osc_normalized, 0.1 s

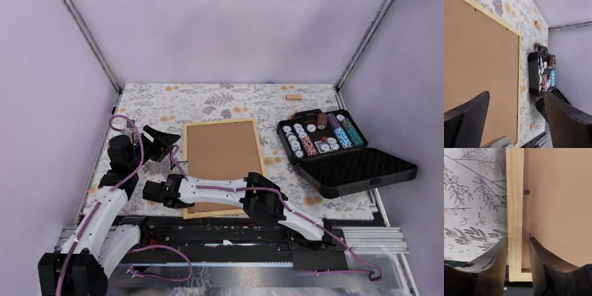R 136 164 28, 44 2 -90, 10 -99 2, 26. L 296 199 194, 84 -46 -29, 5 -47 88, 64. Camera -121 11 854, 51 2 -86, 0 -100 -2

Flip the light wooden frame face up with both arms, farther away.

[0.001, -0.003, 0.003, -0.004, -0.003, 0.001, 1.00, 0.000, 0.000, 0.000, 0.000, 0.000, 0.000, -0.46]
